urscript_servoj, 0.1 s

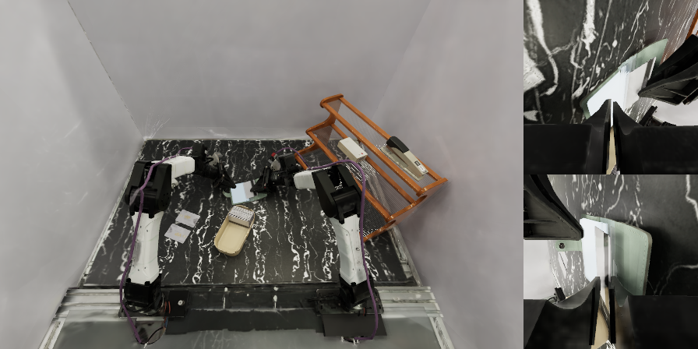R joints 20 132 80 8 -44 41, 428 -3 24, 25 83 -50, 12 -54 -83, 10. L joints -10 136 95 -25 46 -32, 452 90 23, 17 -76 -63, 14 -62 78, 0. Camera -110 -20 812, 62 -2 -79, -1 -100 1
servoj([0.3556, 2.3045, 1.3950, 0.1475, -0.7629, 0.7190]) # right
rq_move(227) # right
servoj([-0.1699, 2.3800, 1.6600, -0.4396, 0.8067, -0.5559]) # left
rq_move(255) # left

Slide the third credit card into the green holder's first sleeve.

servoj([0.3641, 2.3123, 1.4030, 0.1437, -0.7722, 0.7203]) # right
rq_move(226) # right
